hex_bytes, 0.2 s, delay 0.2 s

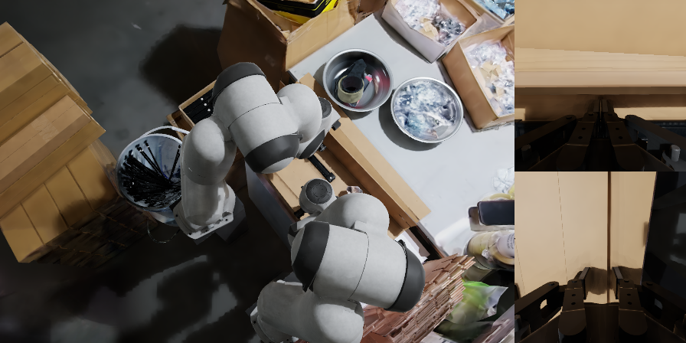R 182 1251 217, 6 100 5, -77 8 -64, 26. L 194 1248 449, 7 100 4, 64 -1 -77, 1. Camera 1249, 0 96 26, 100 0 0

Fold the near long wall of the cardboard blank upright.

8027F97C080A803801AFE803801806800800800FD1
